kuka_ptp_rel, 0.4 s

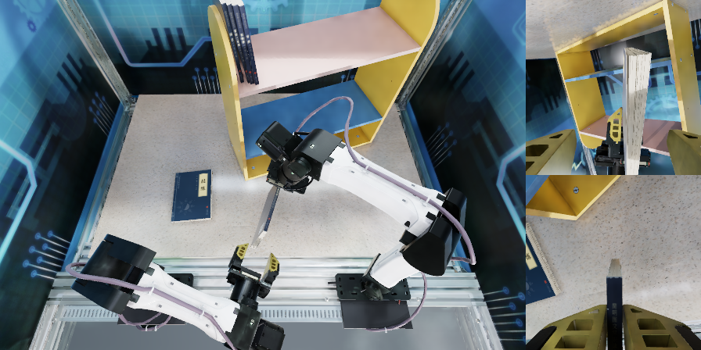R joints 51 91 88 -67 6 70, 236 -43 208, 28 17 -94, -31 -92 -26, 8. L joints -111 98 57 -64 -73 87, 61 15 162, 92 -27 -27, 34 92 22, 60. Camera -114 0 849, 50 0 -86, 0 -100 -1

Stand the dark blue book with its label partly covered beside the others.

R: PTP_REL {A1 3.10, A2 -3.75, A3 4.05, A4 -2.79, A5 8.93, A6 -1.81}
R: GRIP(0.0)
L: PTP_REL {A1 0.17, A2 0.15, A3 0.32, A4 -0.39, A5 0.15, A6 -8.96}
L: GRIP(60.2)
